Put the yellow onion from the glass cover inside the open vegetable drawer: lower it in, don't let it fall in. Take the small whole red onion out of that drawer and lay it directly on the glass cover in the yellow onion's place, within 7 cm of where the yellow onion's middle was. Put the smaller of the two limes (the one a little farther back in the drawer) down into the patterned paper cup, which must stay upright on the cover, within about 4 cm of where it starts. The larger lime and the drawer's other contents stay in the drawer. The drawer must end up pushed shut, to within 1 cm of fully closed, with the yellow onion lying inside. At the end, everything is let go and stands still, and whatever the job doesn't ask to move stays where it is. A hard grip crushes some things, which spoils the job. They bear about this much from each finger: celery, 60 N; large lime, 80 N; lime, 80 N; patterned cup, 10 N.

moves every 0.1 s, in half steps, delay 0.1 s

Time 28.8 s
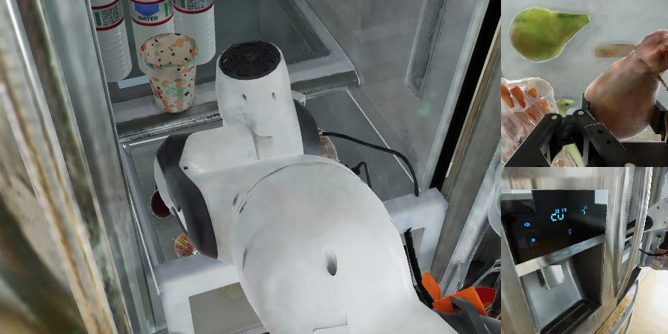C548 R508695403510597521407517467056e519593276

R510496507510498498490
R511494505510498498490
R511494505510498498518
R511494505510498498518
R511492505510498498518
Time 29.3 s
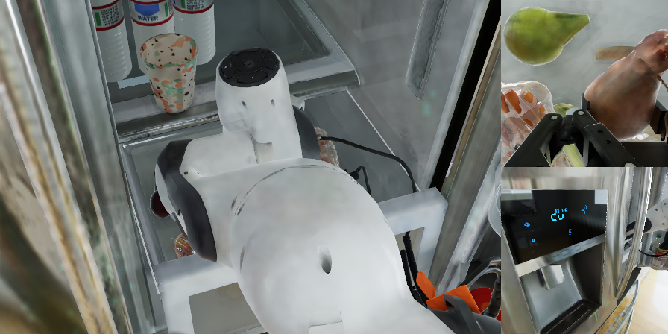C548 R508696403510597522407517467063e518594277

R512492503510498498511
R509488500507500499500
R504486495
R502484492
R500486491
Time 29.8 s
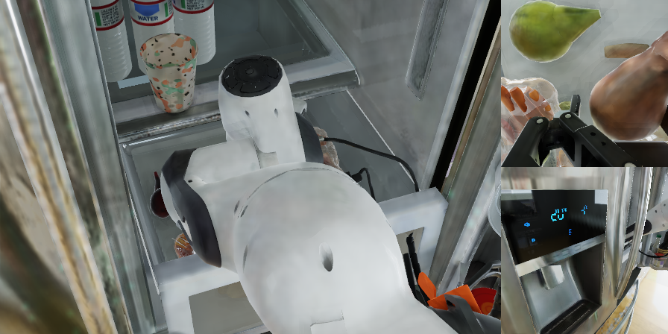C548 R510696405511596525408520466074e519593276

R499490493
R498496495
hold
R498504499
R499504502
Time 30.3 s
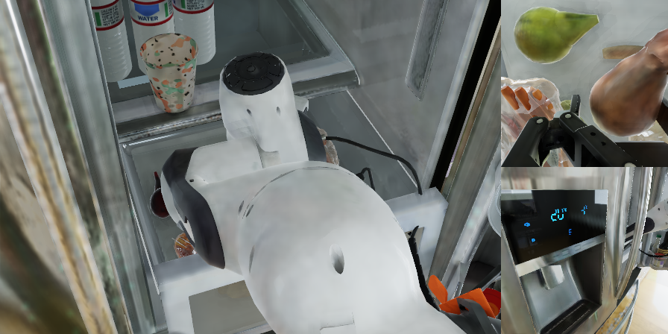C548 R510694403511596526407519467074e519592275

R501502503
R500502504
R500502504
R500502504
R500502504
R500502504
R500502504
R500502504
R500502504
R500502504
R500502504
R500500504
R500500504
R500498504
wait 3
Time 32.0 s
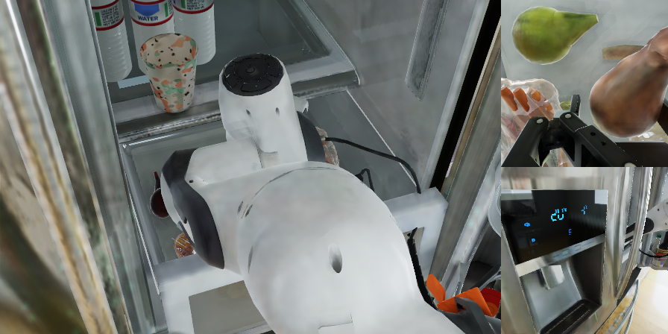C548 R510695404511596526407519467074e519592275

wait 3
R498476495
R497452492
R488428488499496502500
R481410480497492505500
R449422476499480517500
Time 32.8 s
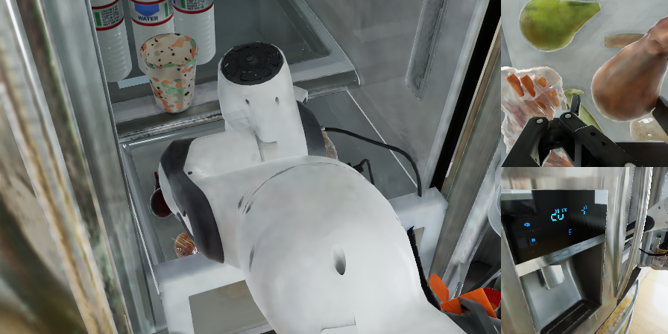C548 R509688406510596527407519468074e520591274

R421440476499468526500
R397466476497456539500
R387486478499446544500
R384494483504442548485
R385494490508440548485
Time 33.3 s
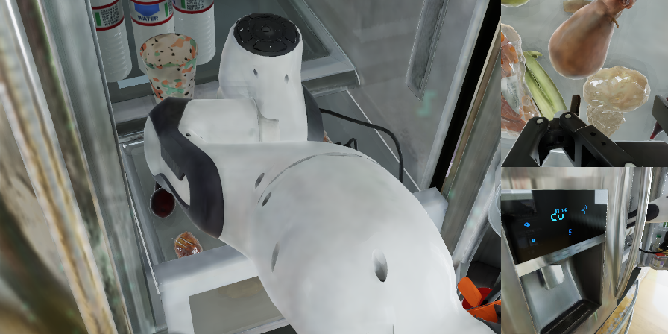C548 R491681403483595526416500446070e524589273

R392496495511444547489
R398498501513448544500
R429502504510464531500
R456502504507478519500
R477500502504488511500
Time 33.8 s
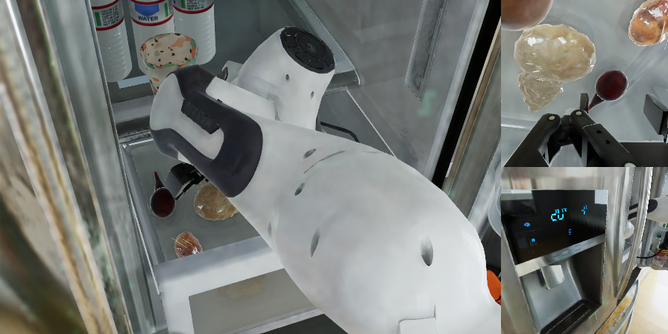C548 R476680403456587522435486426059e528590276

R483498499501492507500
R486496496502494505500
R489498495502494505500
R492500494
R495502496
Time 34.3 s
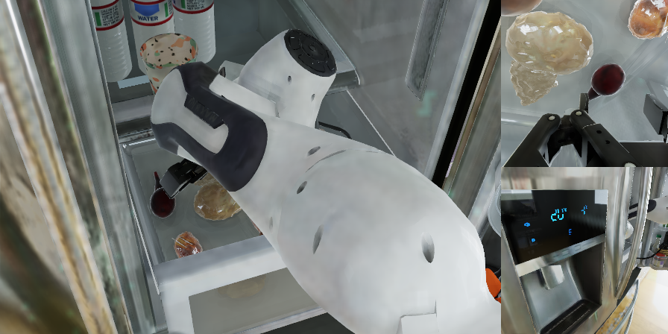C548 R474680403453585523437485424059e528591277

R500502496
R500502496
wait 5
R489522504
R478544509
R468564516499502502500
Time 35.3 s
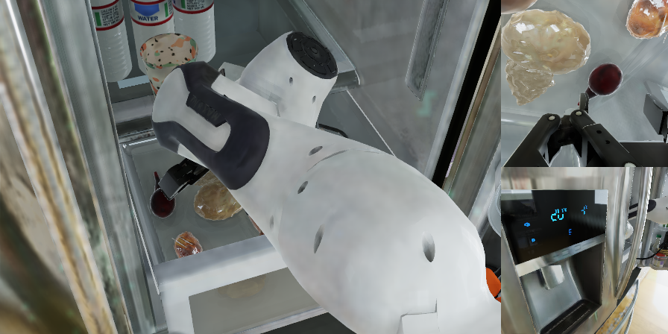C548 R474681403452585521438484423059e528592277

R461574526
R461568535504504500500
R462558538506504501500
R467542537507504499500
R472532536507504499500
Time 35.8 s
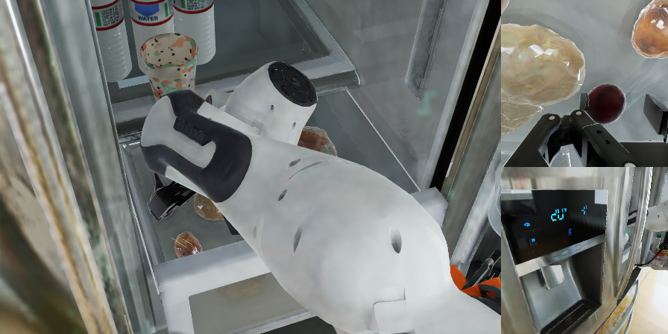C548 R468694403451585519438482423059e526597282

R483516532507504499500
R489506528507504499500
R495500524507504499460
R496498522507504499460
R495498520505504498460
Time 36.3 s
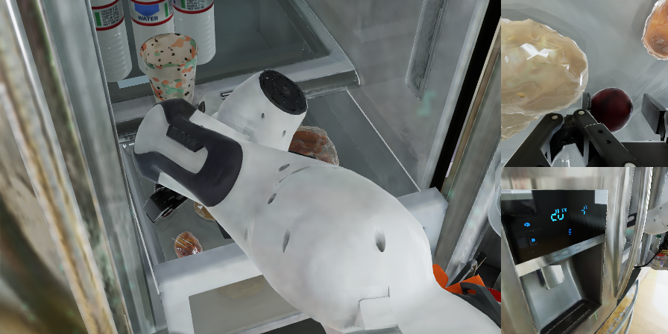C548 R466696405451585520438482423046e525600284

R495500520505504498460
R495502515504502500464
R497502512503502499465
R498502508501502498466
R500502504501502498466
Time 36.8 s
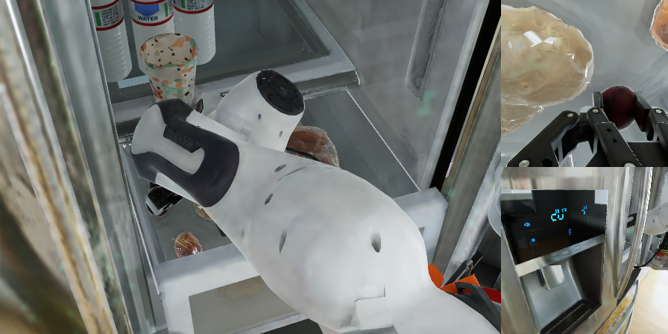C548 R465696407451584522438484423035e524601284

hold
R504502500
R504502500
R504500500
R504500500
